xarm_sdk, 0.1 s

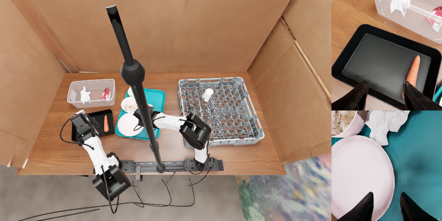R 271 91 91, 42 28 -86, -2 -95 -31, 28. L 218 407 175, 57 41 -71, 58 -81 0, 42. Camera -158 -20 1018, 48 -3 -88, -3 -100 1
right.set_servo_cartesian([270.7, 91.4, 91.0, -160.1, -23.1, -9.1])
right.set_gripper_position(258)
left.set_servo_cartesian([218.4, 407.3, 175.1, -179.9, -44.9, 35.4])
left.set_gripper_position(384)

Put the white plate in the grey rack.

right.set_servo_cartesian([274.5, 89.4, 83.8, -160.1, -23.0, -9.1])
right.set_gripper_position(249)
left.set_servo_cartesian([218.3, 407.2, 174.9, -179.8, -44.8, 35.3])
left.set_gripper_position(381)
